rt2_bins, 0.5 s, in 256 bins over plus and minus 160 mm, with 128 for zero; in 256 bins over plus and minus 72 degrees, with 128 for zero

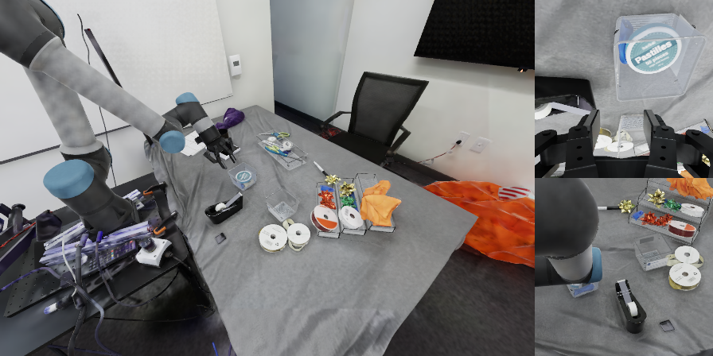R 475 -87 152, 17 -57 -81, 98 15 10, 40. Camera 272 -718 627, 39 63 -67, 82 -57 -6

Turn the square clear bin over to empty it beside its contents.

0 128 129 94 103 124 127 134
